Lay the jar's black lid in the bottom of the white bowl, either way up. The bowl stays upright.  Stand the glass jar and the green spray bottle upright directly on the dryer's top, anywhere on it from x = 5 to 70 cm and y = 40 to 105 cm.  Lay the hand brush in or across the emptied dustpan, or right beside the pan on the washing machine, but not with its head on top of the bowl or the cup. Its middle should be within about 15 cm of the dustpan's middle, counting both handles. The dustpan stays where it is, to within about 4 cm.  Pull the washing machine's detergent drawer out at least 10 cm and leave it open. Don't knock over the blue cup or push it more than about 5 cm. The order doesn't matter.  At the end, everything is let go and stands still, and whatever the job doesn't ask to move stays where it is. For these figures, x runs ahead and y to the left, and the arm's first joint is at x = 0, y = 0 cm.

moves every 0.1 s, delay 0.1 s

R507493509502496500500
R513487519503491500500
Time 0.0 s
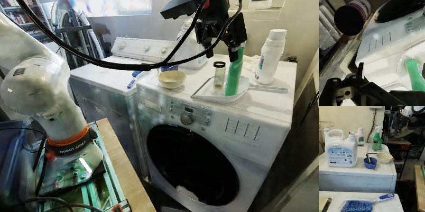C534 R540538351530595498463514592088e404457331

R525476534506484499500
R534467544508479499500
R541462549509475499500
R544461551508474500500
R545461552508473501500
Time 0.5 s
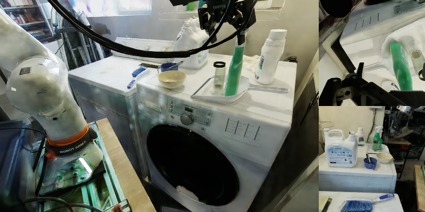C534 R548529364532594512445508583088e410457331

R545460553508473501500
R544462551507474500500
R542464548506475500500
R535471538505479500500
R529477529503483500500
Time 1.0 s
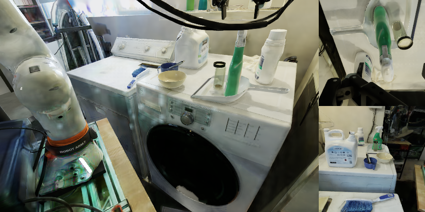C534 R561516383527591531422501563088e425456336

R520485518502489500500
R512490510501493501500
R506492505501496501500
R503493503501497501500
R502494502501497501500
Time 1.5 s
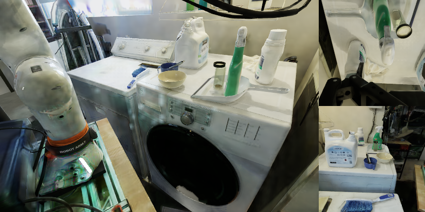C534 R567513388524591535417501556088e433456340

R501495502501497501500
R502496502
R502498502
R502499501
hold
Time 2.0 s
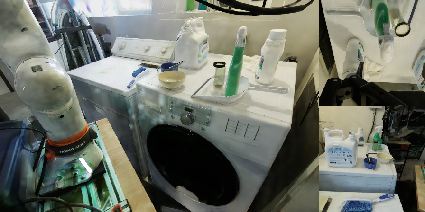C534 R567511389522591536415499553088e434456341

hold
hold
hold
hold
R500512502500498500479
R501523505500496500479
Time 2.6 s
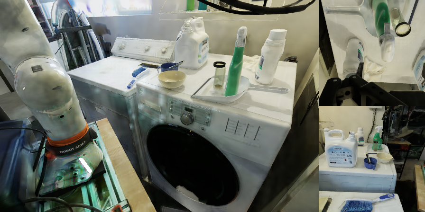C534 R567511389522591536415499553087e435457342

R503535507500495500481
R505540508500496499491
R506535507500497498500
R506530507
R504524506
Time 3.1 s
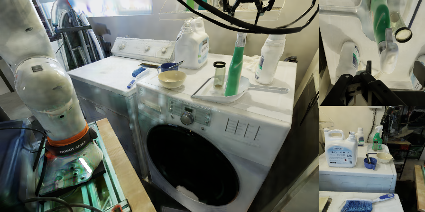C534 R569522391518591537412498548066e438457344

R504520506
R503517505
R502513503
R501511502
R501511502
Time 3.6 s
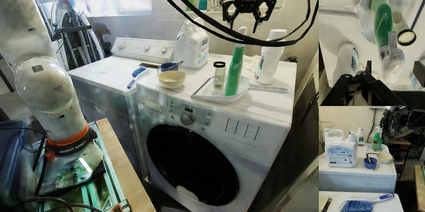C534 R570528393518591537412498547066e440458346

R501511503
R502513504
R502513504
R502510503
R501508502
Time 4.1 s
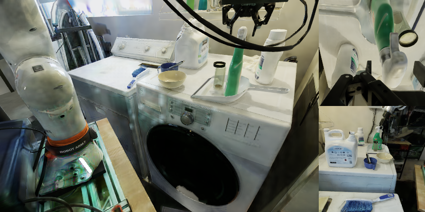C534 R571531395518591537412498547066e441458347

R500505501
R500504500
R500503500
R499503500
R498503500
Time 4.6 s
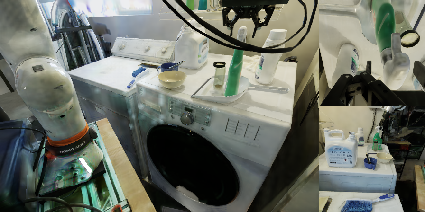C534 R571532395519591537412499548066e442458347

R497502501
R496500501
R496498501
R497497500
R498497499
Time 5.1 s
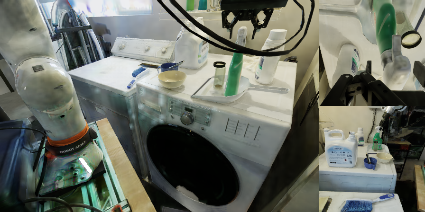C534 R571533395520591537412500548066e441458347

hold
hold
hold
R501502499
R501501499
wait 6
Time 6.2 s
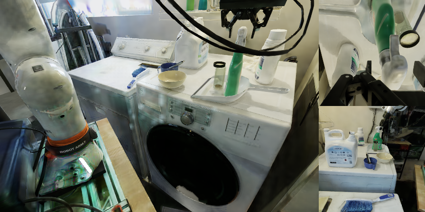C534 R570532395520590537412500548066e440458346

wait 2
R501501500499500501460
R501501500499500501460
R501501500499500501460
R501500500500500501460
R501499500500500500460
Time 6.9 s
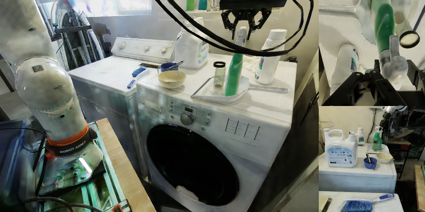C534 R570533395520591537412500548040e440458346

R501498500500500500466
R501498500500500500468
R501498500500500500468
R501498500500500500469
hold
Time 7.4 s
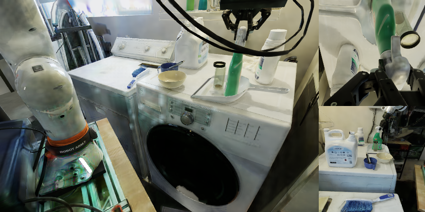C534 R571533395520591537412500548032e441458346

hold
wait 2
R502485499
R504471498
R506449494
R507432491
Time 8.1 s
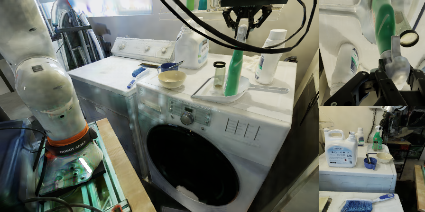C534 R571530395519591537412499547032e441458346

R500423481500501499490
R493420473500500499490
R478425475500499500490
R466430479500499500490
R460450499
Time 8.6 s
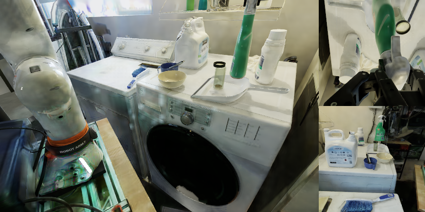C534 R569504388518591538410500544032e439457344

R459469516501500500490
R459484529501500500490
R467495528
R467501529501500500490
R467502530
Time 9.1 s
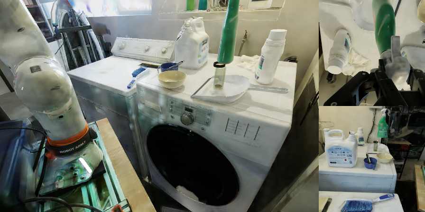C534 R557494393516591538409499542032e431456340

R464502533501500498490
R470500528502501497490
R469500529502501497490
R469501530502501497490
R466502533502501497490
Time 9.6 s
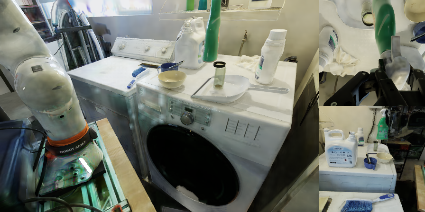C534 R546495404514592537408498539032e426455338

R472501528502501497490
R471501529502501497490
R470501530502501497490
R467501533503501497490
R472500527503502497490
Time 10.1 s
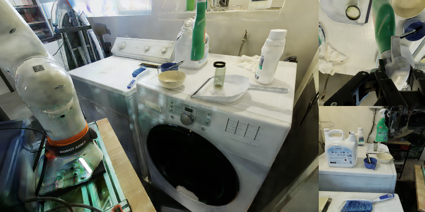C534 R536497415513592537407498537032e421455336

R471500528503502497490
R470500529502501497490
R468501532502501497490
R473500527502501497490
R472501528502501497490
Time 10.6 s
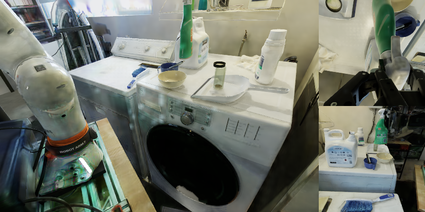C534 R525498427512592538406498535032e418455336

R472501529503501497490
R469501532503501497490
R474500526503502497490
R472501527502502497490
R471501528502501497490
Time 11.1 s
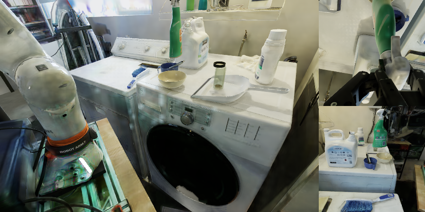C534 R515499438511592538406498534032e416456336

R469502532503501497490
R474501526503501497490
R474502527503501497490
R473503528503501497490
R471504532503501497490
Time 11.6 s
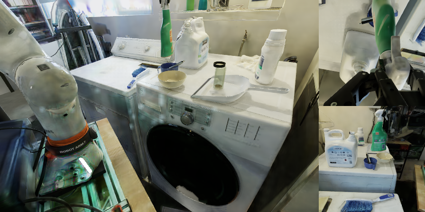C534 R505501449511592538405498532032e415456337

R476503527502501497490
R475504528502501497490
R476505531502501497490
R473506535503501497490
R478504530503501498490
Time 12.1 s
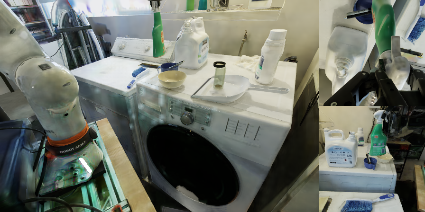C534 R494504460511592538405499530032e415456339

R477505530503501498490
R477505531503501498490
R474506535503501497490
R478504530503501497490
R477504532503501498490
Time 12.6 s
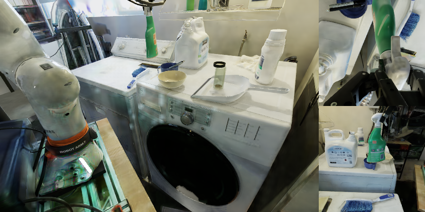C534 R484507470510592538404499528032e416455342

R476504533503501498490
R474505537503501498490
R479502533503501498490
R478502535503500498490
R477503536503500498490
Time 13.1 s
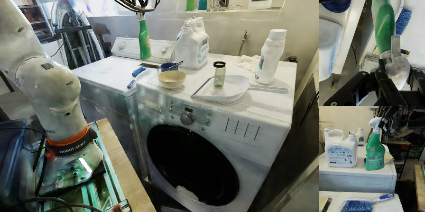C534 R474512480510592538404499527032e417456346

R474504540503500498490
R478502534503500498490
R476503536503500499490
R475504537504500499490
R472506540504500499490
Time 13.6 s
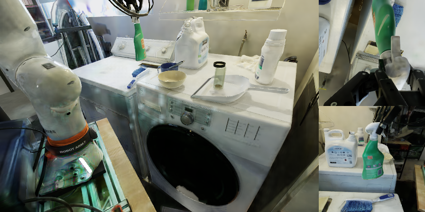C534 R465516491509592538403499525032e420456352

R477504535504500499490
R476505536503500499490
R475505537503500498490
R471506541503500498490
R475504536504500499490
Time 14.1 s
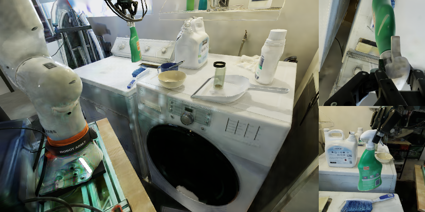C534 R456521501509592538403500524032e423457359

R473505537504500500490
R472505538504500499490
R469506541504499499490
R473504536504499499490
R471505537504499500490
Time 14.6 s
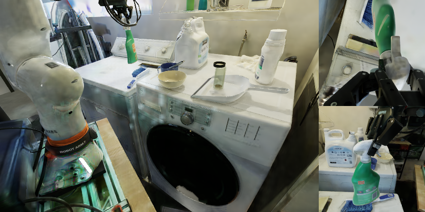C534 R446526511509592538403500522032e427460367

R471505539504499500490
R467507542504499499490
R470504537503499499490
R469508537503499500490
R469511537503499500490
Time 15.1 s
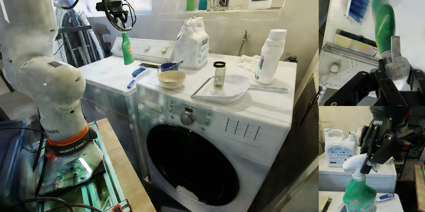C534 R437531522508592539402500521032e430464377

R467514539503499500490
R473510531503499500490
R476517527503499500490
R480523524503499499490
R483519519503499499490
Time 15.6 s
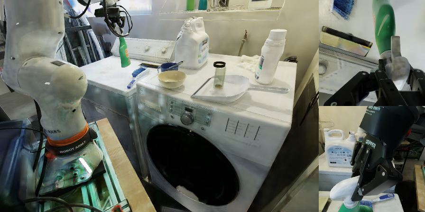C534 R430539531507592539402499519032e432470386

R486521516504500499490
R489519512504500499490
R491517509504500498490
R491512506504500498490
R490510504504500498490
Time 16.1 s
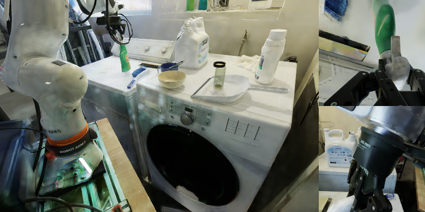C534 R428549534506592538402499519032e434474391

R490508503504500498490
R490506502504500498490
R491504501503499498490
R491503501503499498490
R491503501504499498490
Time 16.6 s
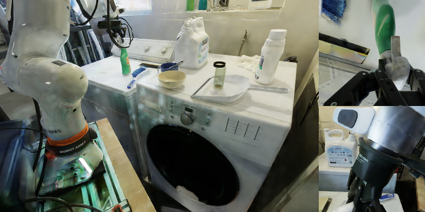C534 R428554535506592538402498519032e434475392

R491504501504499498490
R490505501504499498490
R490503500503500498490
R490503499503500498490
R490503499503500498490
